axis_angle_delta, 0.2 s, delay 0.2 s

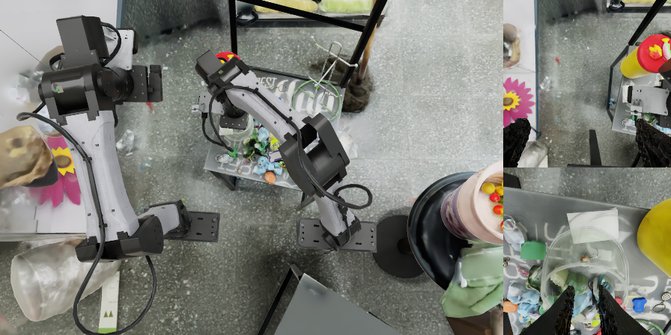R 285 70 83, 0 1 -100, 100 -5 0, 24. L 273 261 318, 46 2 -89, 3 -100 -1, 94. Camera -30 -17 982, 20 4 -98, 6 -100 -3

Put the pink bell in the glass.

right position: -1.2 -1.2 5.0; rotation: 0.41 -0.08 -0.91 11.6; gripper: 2.3
left position: 0.0 0.0 0.0
